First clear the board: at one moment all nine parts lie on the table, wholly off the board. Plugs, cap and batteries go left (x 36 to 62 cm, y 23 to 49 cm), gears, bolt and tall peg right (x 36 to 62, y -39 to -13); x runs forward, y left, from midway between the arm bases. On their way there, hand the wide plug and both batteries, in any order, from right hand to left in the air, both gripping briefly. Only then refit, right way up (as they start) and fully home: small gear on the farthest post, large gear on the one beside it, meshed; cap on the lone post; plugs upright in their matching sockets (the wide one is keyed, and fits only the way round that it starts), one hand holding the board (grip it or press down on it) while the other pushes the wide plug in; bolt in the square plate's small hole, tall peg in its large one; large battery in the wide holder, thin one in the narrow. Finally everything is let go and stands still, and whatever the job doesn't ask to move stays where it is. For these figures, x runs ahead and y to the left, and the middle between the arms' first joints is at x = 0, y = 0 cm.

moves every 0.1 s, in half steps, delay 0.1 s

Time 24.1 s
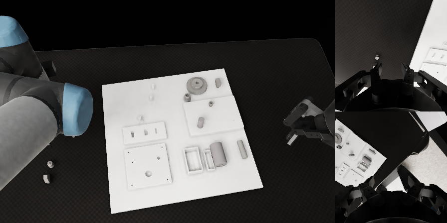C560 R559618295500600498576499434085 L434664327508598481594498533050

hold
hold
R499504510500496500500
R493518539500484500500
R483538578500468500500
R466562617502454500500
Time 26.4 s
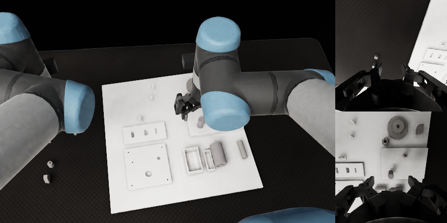C560 R520678345500600500598500518085 L434664327508598481594498533050

R498518498
hold
hold
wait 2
R500500498500500500460
R500500498500500500460
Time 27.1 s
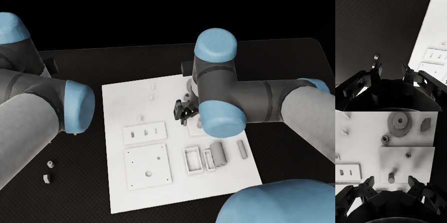C560 R520680345500600500598500518085 L434664327508598481594498533050

R500500500500500500460
R500500500500500500460
R500500500500500500460
R500498500500500500460
R500498500500500500469
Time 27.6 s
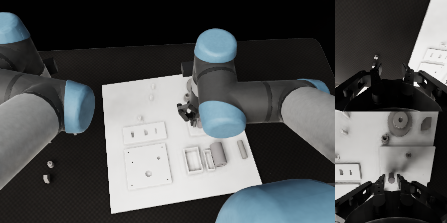C560 R520680345500600500598500518016 L434664327508598481594498533050

R500498500500500500484
R500498502500500500485
R500500502500500500485
R500500500500500500485
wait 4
R500484500
R500468500
R511450495
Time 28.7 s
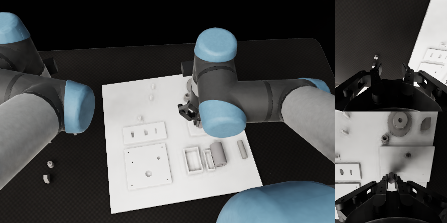C560 R520678345500600499598500518016 L434664327508598481594498533050

R520446488
R533446480
R539452474
R539462474
R535468476
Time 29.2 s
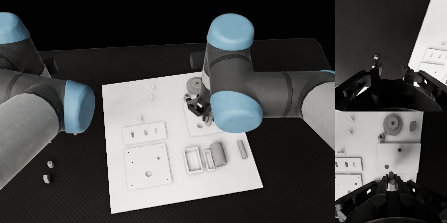C560 R526666341500600500598500518016 L434664327508598481594498533050

R522482486
R511492493
hold
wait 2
R523508491
R578528469
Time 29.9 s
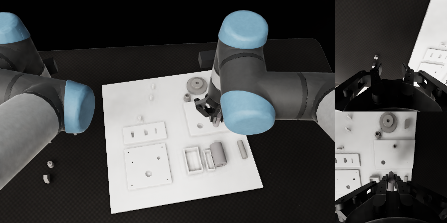C560 R529665339500600500598500518016 L434664327508598481594498533050

R643552437
R681568403
R673568382
R639560382
R587540414
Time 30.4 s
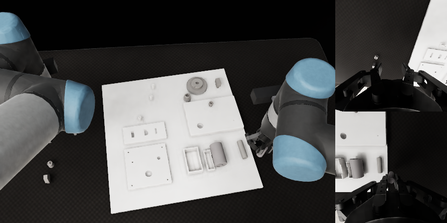C560 R564678318500600499598501518016 L434664327508598481594498533050

R539518458
R509502491
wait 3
R502500502
R500502502
hold
R500504500
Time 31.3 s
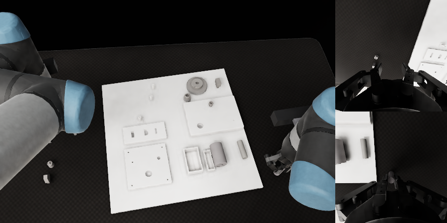C560 R568681313500600500598500518016 L434664327508598481594498533050

hold
R500504498
hold
R500504498
hold
hold
R500504500
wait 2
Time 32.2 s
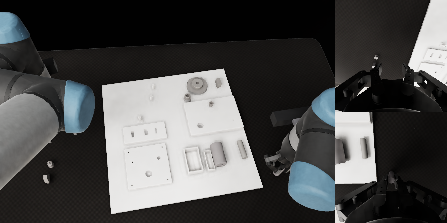C560 R568681313500600500598500518016 L434664327508598481594498533050

hold
hold
R500502500
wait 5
R500498500
hold
R500498500500500500516
R500498500500500500516
R500498500500500500516
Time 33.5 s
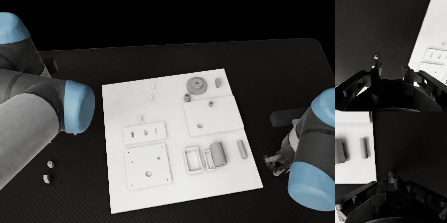C560 R568682313500600499598500518022 L434664327508598481594498533050

R500498500500500500509
hold
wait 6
R500482500
R500466500
R495446507
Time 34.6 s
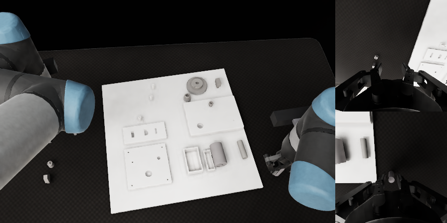C560 R568679313500600499598500518031 L434664327508598481594498533050

R488440515
R476440529
R469446537
R469458539
R472466533
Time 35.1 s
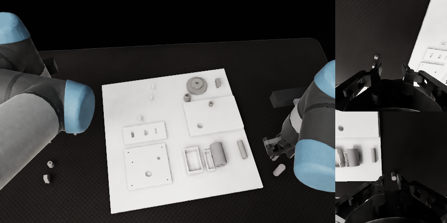C560 R564666319500600500598500517031 L434664327508598481594498533050

R482482518
R491494507
hold
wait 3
R490502519
R463502570
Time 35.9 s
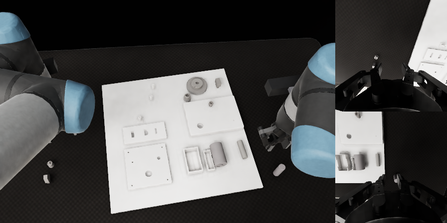C560 R562664322500600500598500518031 L434664327508598481594498533050

R424508634
R378522675
R348540677
R345548649
R386540597
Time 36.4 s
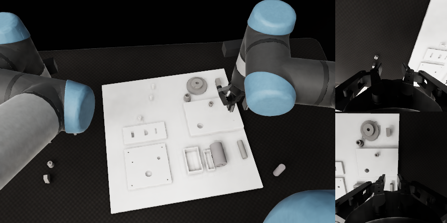C560 R536669356500600500598500518031 L434664327508598481594498533050

R442520543
R485506508
hold
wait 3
R500522500
R498562500
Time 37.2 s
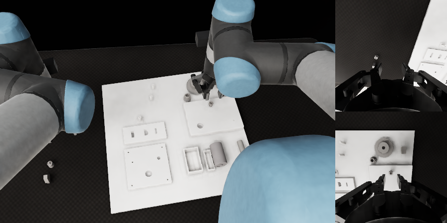C560 R528673361500600500598500518031 L434664327508598481594498533050

R498580500
R498554500
R500518500
hold
hold
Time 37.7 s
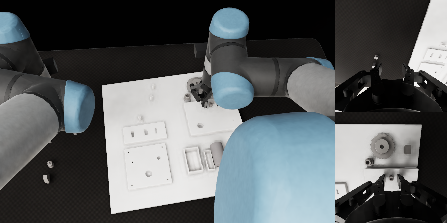C560 R528682361500600500598500518031 L434664327508598481594498533050

hold
R500502498500500500469
R500502498500500500469
R500502500500500500470
R500500500500500500484
R500500500500500500489
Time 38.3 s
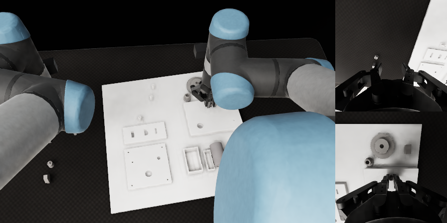C560 R528683361500600499598500518012 L434664327508598481594498533050

R500500500500500500489
R500500500500500500489
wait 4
R500478500
R502456498
R516438484
R532434472
R541442465
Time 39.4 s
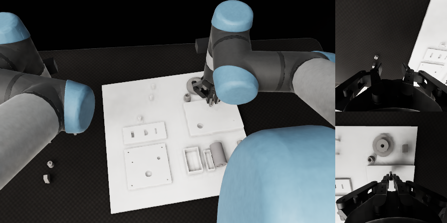C560 R531674359500600499598500518012 L434664327508598481594498533050

R538452466
R523474479
R511486491
hold
hold
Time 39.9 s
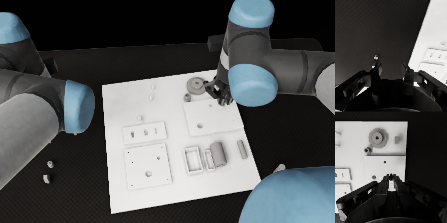C560 R535668354500600499598500518012 L434664327508598481594498533050

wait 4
R517506490
R559526463
R608550424
R636564387
R630566371
R604556375
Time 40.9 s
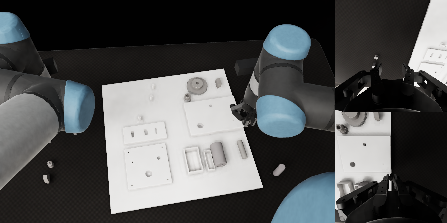C560 R557679336500600499598501518012 L434664327508598481594498533050

R565538413
R529518457
R507506489
hold
hold
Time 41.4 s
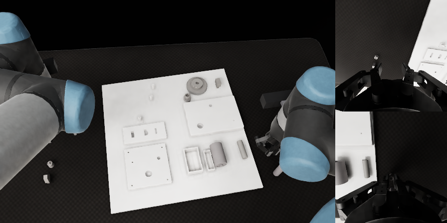C560 R565683325500600500598500518012 L434664327508598481594498533050

hold
hold
R500502500
hold
R500504500
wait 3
R498504500
R498504500
hold
hold
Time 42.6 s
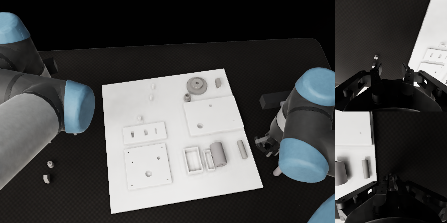C560 R565684325500600500598500518012 L434664327508598481594498533050

R500502500
hold
R500500500
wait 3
R500500500500500500540
R500500500500500500540
R500500500500500500540
R500500500500500500530
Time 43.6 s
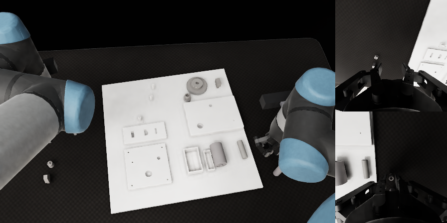C560 R565684325500600500598500518034 L434664327508598481594498533050

R500500500500500500518
R500500500500500500506
hold
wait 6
R500484500
R500470500
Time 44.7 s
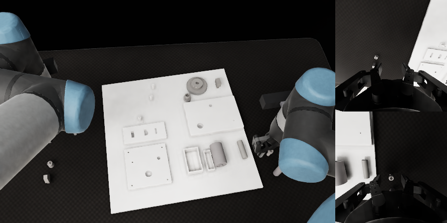C560 R565684325500600499598500518052 L434664327508598481594498533050

R493454511
R485448522
R474446535
R471450539
R471460537
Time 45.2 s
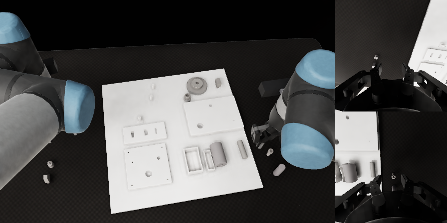C560 R561674330500600499598501518052 L434664327508598481594498533050

R476466531
R486480518
R495490509
hold
hold
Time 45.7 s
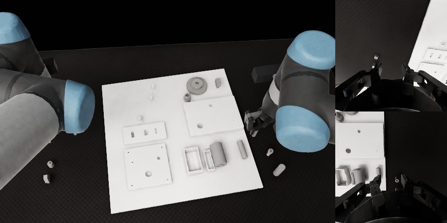C560 R558670334500600499598500518052 L434664327508598481594498533050

R494496513
R480494546
R455494589
R428498626
R402504647
R379512651
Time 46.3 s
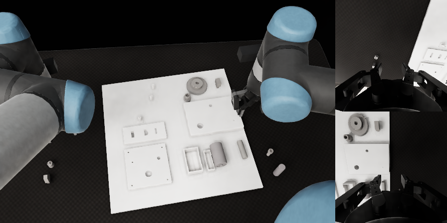C560 R547669354500600500598500518052 L434664327508598481594498533050

R367520639
R369524619
R387524589
R423520553
R463510522
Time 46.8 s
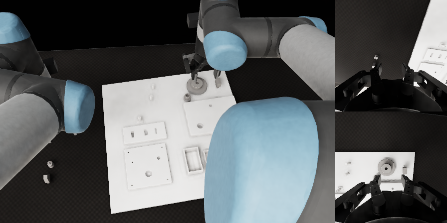C560 R520673379500600500598500518052 L434664327508598481594498533050

R491504505
hold
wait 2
R500522500
R500562500
R500580500
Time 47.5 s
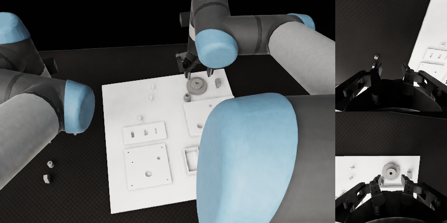C560 R519678380500600500598500518052 L434664327508598481594498533050

R500554500
R500518498
hold
hold
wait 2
R500500500500500500460
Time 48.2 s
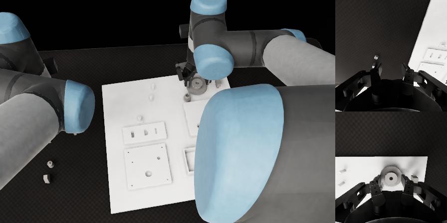C560 R519684380500600499598500518052 L434664327508598481594498533050

R500498500500500500460
R500498500500500500460
R500498500500500500464
R500500500500500500469
R500500500500500500469
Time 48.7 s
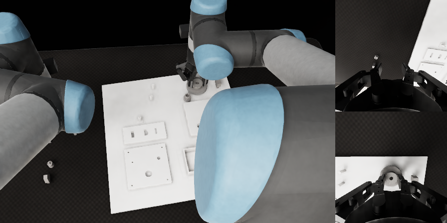C560 R519684380500600499598500518031 L434664327508598481594498533050

R500500500500500500469
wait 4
R500480500
R500460500
R513438493
R528430487
R545430479
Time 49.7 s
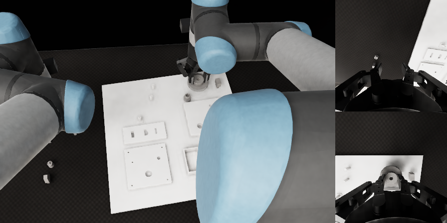C560 R521676379500600499598500518031 L434664327508598481594498533050

R553436474
R551450474
R545458477
R526478487
R513490493
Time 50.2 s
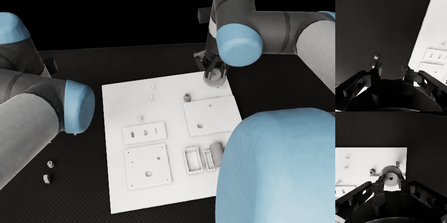C560 R531665374500600499598500518031 L434664327508598481594498533050

hold
hold
R525512493
R584546474
R648584441
R682604413
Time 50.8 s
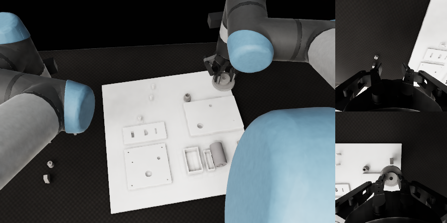C560 R544672369500600499598500518031 L434664327508598481594498533050

R665594401
R612564423
R551528460
R513506491
hold
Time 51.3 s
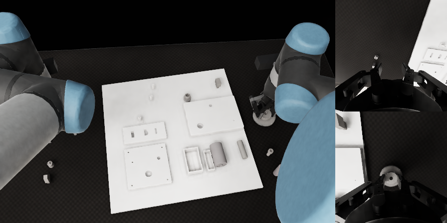C560 R567685355500600499598501518031 L434664327508598481594498533050

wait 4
R500502500
R500502500
R500504500
hold
R500504500
R500504500
R500504500
R500504500
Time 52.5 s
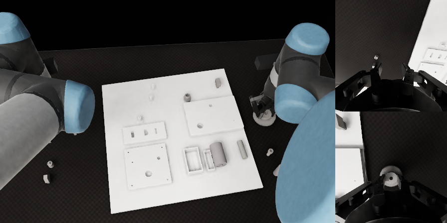C560 R567686355500600500598500518031 L434664327508598481594498533050

hold
hold
R500504500
hold
R500500500
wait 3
R500500500500500500514
R500500500500500500514
R500500500500500500514
